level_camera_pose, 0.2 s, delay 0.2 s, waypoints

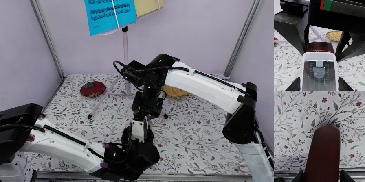R 22 478 417, -15 98 14, 96 18 -23, 50. L 9 496 372, 19 17 97, 98 0 -19, 55. Camera 653, -1 65 76, 100 1 0
R506619354485598514596518477050 L502624343519517597598500481055

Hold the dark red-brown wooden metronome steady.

R504620352483598509596519477045 L502625345519518597598503481052
